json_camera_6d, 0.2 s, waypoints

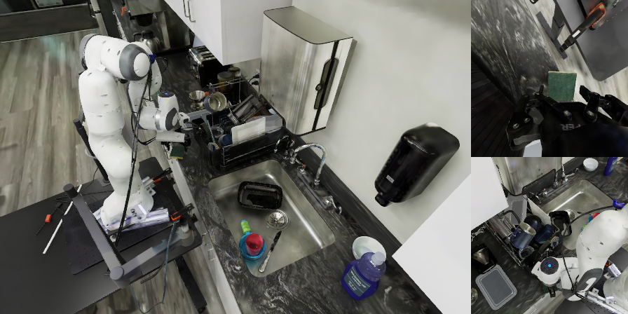R -309 -36 1434, 0 70 71, -100 -5 5, 88. Camera 1172, 0 -70 -71
{"arm": {"position": [-0.309, -0.036, 1.434], "rotation": [-0.073, 0.709, -0.702, -0.997, -0.052, 0.051], "gripper": 0.088}}

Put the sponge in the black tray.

{"arm": {"position": [-0.311, -0.025, 1.448], "rotation": [-0.091, 0.709, -0.700, -0.996, -0.071, 0.058], "gripper": 0.088}}
